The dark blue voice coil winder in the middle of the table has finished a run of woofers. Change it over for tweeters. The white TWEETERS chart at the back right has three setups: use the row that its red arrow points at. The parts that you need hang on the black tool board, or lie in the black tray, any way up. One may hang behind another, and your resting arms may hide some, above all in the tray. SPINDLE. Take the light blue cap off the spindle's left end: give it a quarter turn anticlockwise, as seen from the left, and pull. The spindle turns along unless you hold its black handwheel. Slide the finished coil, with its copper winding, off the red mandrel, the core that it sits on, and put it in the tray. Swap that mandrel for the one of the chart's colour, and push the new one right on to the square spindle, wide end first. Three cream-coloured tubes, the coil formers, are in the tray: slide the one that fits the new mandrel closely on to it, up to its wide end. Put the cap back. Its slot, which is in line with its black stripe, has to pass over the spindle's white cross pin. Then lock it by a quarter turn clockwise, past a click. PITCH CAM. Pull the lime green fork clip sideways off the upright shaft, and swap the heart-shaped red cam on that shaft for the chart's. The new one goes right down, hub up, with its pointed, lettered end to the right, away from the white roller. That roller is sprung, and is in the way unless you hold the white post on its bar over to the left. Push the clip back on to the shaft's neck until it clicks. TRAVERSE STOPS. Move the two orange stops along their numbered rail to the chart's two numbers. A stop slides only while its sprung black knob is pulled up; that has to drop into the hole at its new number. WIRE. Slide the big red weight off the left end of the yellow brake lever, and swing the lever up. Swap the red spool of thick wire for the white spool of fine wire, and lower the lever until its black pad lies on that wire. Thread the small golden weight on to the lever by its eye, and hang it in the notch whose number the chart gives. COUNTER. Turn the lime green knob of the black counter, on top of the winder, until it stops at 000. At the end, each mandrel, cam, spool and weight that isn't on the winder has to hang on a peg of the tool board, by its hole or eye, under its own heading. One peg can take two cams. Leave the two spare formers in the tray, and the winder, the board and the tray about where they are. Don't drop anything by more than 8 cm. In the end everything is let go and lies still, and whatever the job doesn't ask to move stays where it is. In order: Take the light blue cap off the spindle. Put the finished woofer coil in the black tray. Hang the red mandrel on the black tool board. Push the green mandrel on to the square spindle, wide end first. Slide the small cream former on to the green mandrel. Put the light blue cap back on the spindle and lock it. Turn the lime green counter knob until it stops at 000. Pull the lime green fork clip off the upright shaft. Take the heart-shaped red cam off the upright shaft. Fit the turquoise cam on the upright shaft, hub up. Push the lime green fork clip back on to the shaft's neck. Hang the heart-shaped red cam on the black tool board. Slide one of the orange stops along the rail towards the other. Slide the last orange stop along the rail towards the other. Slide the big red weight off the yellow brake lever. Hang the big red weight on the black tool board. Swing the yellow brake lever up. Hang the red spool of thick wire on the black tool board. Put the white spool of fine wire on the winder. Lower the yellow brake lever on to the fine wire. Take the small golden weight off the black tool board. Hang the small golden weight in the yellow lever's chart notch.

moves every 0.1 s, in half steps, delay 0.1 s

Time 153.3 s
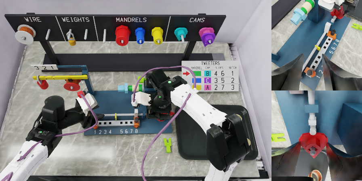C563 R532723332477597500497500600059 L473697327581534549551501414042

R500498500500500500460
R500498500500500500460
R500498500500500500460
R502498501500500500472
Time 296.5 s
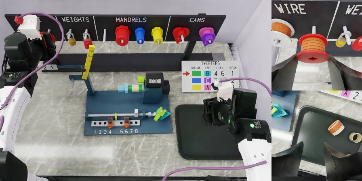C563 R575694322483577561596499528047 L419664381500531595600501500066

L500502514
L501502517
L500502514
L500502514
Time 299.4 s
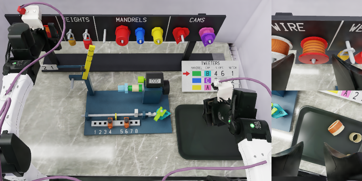C563 R575694322483577561596499528047 L419664392500530596600501500086

L500514496
L500514496
L500514496
L500514496
L500514478
L500516460
L501514432
L502492413498502499500
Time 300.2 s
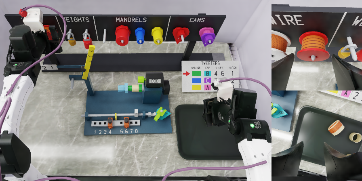C563 R575694322483577561596499528047 L419668389500533594600501500086

L485468412504506500500
L469462418506508499500
L422478447504508500500
L374496473502508501500
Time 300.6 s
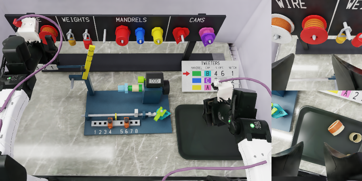C563 R575694322483577561596499528047 L417664377501532595600500499086

L373510490499506502500
L396516495496504502500
L459510523498506503500
L503498547500508504500
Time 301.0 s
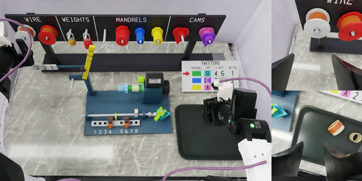C563 R575694322483577561596499528047 L395666374496533594600499505086

L516488546504508505500
L516488534504508505500
L507490514504506505500
L497484508506504506500
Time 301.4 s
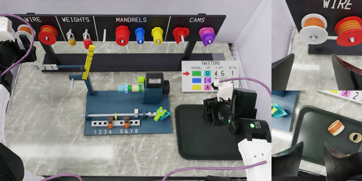C563 R575694322483577561596499528047 L397667379499533594600499502086

L497484508506504506500
L497484508506502506500
L497484508504502505500
L497484508504502505500
L496486507505502503500
L497494505
L498502503
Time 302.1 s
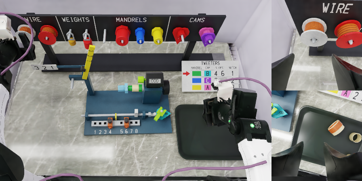C563 R575694322483577561596499528047 L397664380499532595600500501086

hold
hold
hold
hold
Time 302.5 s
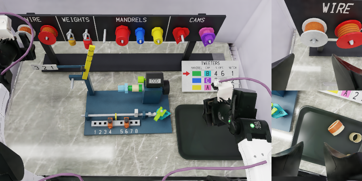C563 R575694322483577561596499528047 L397665381499531595600501501086

hold
hold
hold
hold
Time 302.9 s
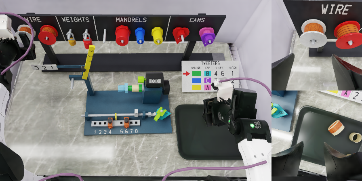C563 R575694322483577561596499528047 L397664381500531595600501500086

L501504510500500500495
L500506522500500500495
L500506526
L499502523
L501492513
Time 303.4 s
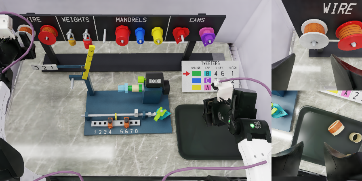C563 R575694322483577561596499528047 L397667383500532595600500500082

L503482507
L503480507
L504482505
L502488504
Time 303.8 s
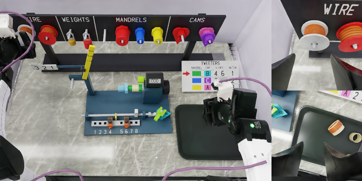C563 R575694322483577561596499528047 L396666384500531595600500500082

L501496503
hold
L497502515
L497506531
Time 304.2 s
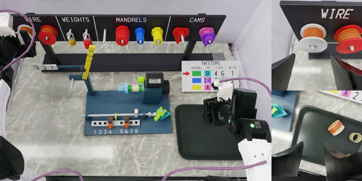C563 R575694322483577561596499528047 L397665385500530595600501500082

L497510538
L498516537
L499514523
L500506514
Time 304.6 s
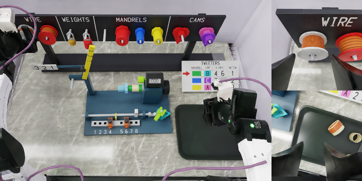C563 R575694322483577561596499528047 L397666390500530595600501499082

L498500506
hold
L498504499
L497508498
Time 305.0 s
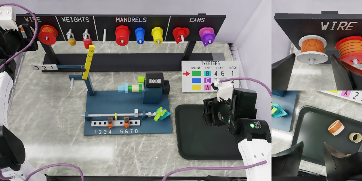C563 R575694322483577561596499528047 L397665392500529596600502499082

L497510498
L498508499
L498510499
L499508497
L499506497
L499506497
L499506497
L499506497
L499506497
L499506497
L499504497
L501504498
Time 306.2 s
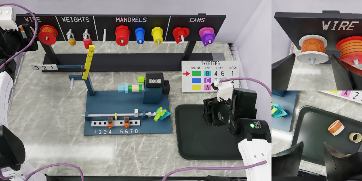C563 R575694322483577561596499528047 L397666392500530595600501500082

hold
hold
hold
L500502500500502500460
L500502500500502500460
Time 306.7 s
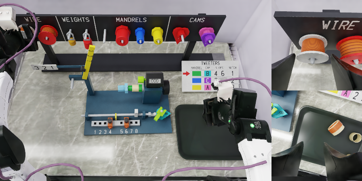C563 R575694322483577561596499528047 L397666392500530595600501500076

L500502500500502500460
L500502500500500500460
L500502500500500500460
L500502500500500500460
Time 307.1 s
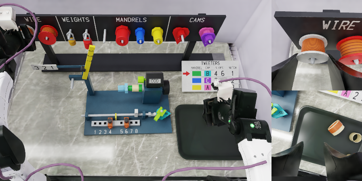C563 R575694322483577561596499528047 L397666392500530595600501500066

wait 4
L497492479502502501490
L494482458506502502490
L496480443
L501480432499504502490
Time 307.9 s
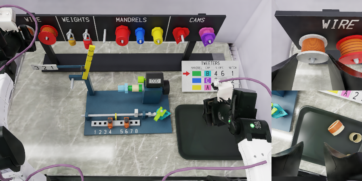C563 R575694322483577561596499528047 L397666390500528596600501500066

L501482432
L501486436
L500486433496502502490
L500486433
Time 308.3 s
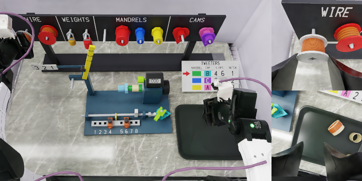C563 R575694322483577561596499528047 L397665382500529596600501499066

L516482424497498501490
L532466418502496501490
L560436396511496502490
L574410381518494502490
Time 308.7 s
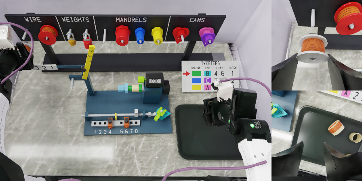C563 R575694322483577561596499528047 L398669371499535594600499501066

L588412378522494502490
L585424386525492502490
L574462407525490502490
L564496427524488499490
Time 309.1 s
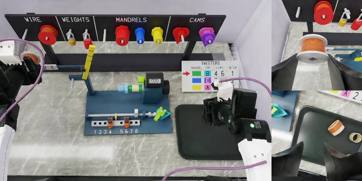C563 R575694322483577561596499528047 L414659352500527596600500500066

L555532448524488499490
L551542462530486498490
L549550472534486496490
L549552479538486493490
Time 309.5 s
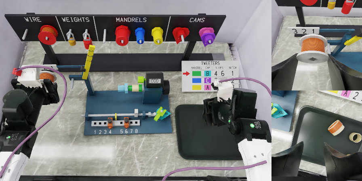C563 R575694322483577561596499528047 L426673341500526597600501500066

L549566487536486492490
L550580489532488492490
L543562492527492491490
L534540498522494492490
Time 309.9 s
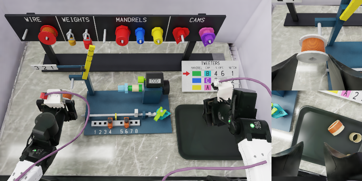C563 R575694322483577561596499528047 L437697335501525597600502499066

L517476530525494490490
L510434559527496491490
L503434554523494494490
L503442540518496495490
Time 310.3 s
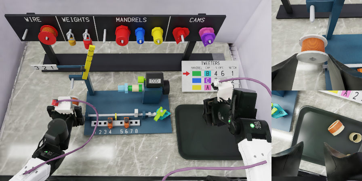C563 R575694322483577561596499528047 L440706336500525597600503499066

L506442528518498495490
L505444522518498495490
L505444522517498496490
L505444522517498496490
L505444522517498496490
L503444521518498495490
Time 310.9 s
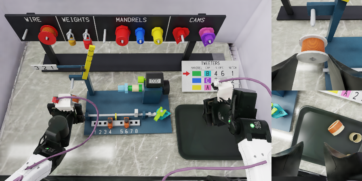C563 R575694322483577561596499528047 L440705338500525597600503499066

L502452518515498495490
L500468512511498498490
L500482504506498499490
L499492502
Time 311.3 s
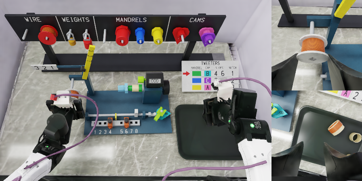C563 R575694322483577561596499528047 L441699340500519598600501500066

hold
hold
hold
hold
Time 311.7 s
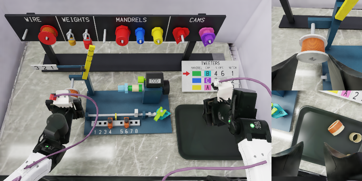C563 R575694322483577561596499528047 L440699341499518598600501501066

L500498507
L499496516502502501490
L500498519
L500504519
L501506513
L503504509498504499490
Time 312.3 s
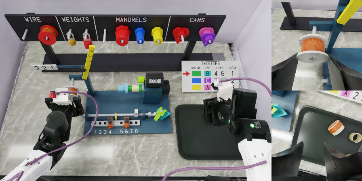C563 R575694322483577561596499528047 L440698343497517598600501503066

L505502508
L506504506
L505506503
L506508502
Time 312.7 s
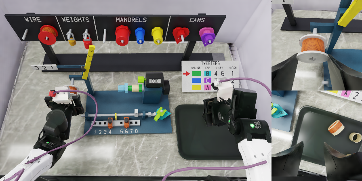C563 R575694322483577561596499528047 L439698344497517599600501503066

L506506502
L506506502
L506506502
L504504500
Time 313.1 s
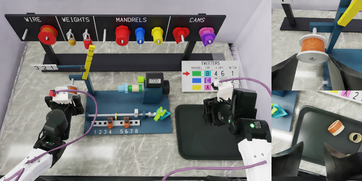C563 R575694322483577561596499528047 L439698344498517598600501502066

L504502500
hold
hold
L501500503
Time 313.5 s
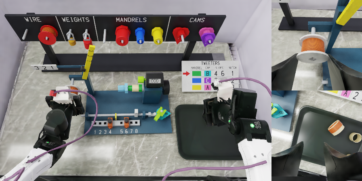C563 R575694322483577561596499528047 L440698344499518598600501500066

L500500504
L499500509
L498500511
L500498514
L501496517
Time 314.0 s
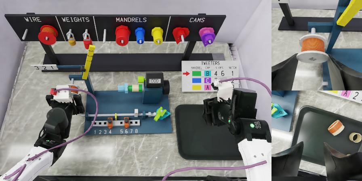C563 R575694322483577561596499528047 L440699345499518598600501501066

L501496513
L500498512
L500498512
L500498514
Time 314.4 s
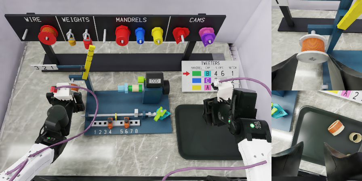C563 R575694322483577561596499528047 L440698347499519598600501501066

L501498517
L501496517
L501496513
L500498514
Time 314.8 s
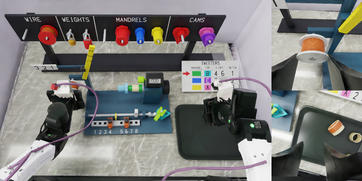C563 R575694322483577561596499528047 L440699350499519598600501501066

L500498514
L500498514
L502498516
L502496516
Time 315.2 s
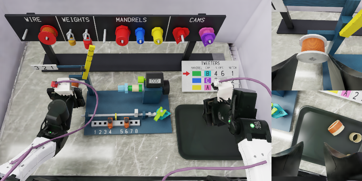C563 R575694322483577561596499528047 L440699352499519598600500501066

L500498514
L500498514
L499500516
L499500513
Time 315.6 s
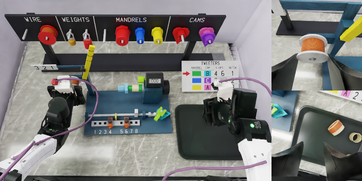C563 R575694322483577561596499528047 L440699354499518598600500501066

L499500509
hold
L500500500500500500490
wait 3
L500500500500500500521
